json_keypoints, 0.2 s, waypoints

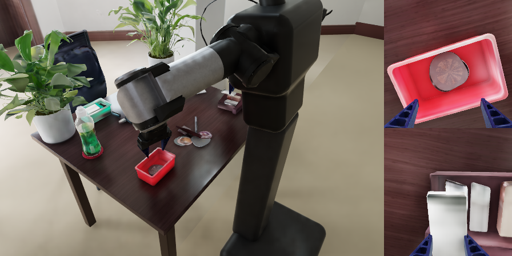R 268 -289 97, 12 19 -97, 16 -97 -17, 32. L 267 292 111, 17 -5 -98, -26 -96 0, 66. Camera -315 841 843, 47 -63 -62, -81 -59 0
{"right": {"points": [254.2, -311.5, 214.2, 263.9, -263.2, 101.7, 272.5, -314.2, 92.8]}, "left": {"points": [246.4, 298.3, 228.9, 255.4, 250.9, 110.8, 278.0, 334.0, 110.6]}}

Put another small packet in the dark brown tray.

{"right": {"points": [255.1, -312.8, 200.7, 266.4, -272.2, 86.8, 272.5, -308.6, 80.6]}}
